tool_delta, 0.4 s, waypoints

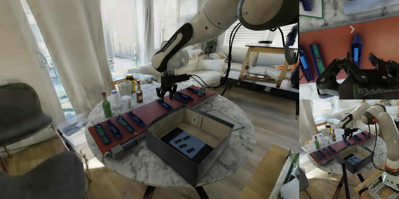R 97 405 762, 2 100 0, -89 1 -46, 59. Camera 510, -1 46 89, 100 3 0

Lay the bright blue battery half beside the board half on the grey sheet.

R486497543498498494501
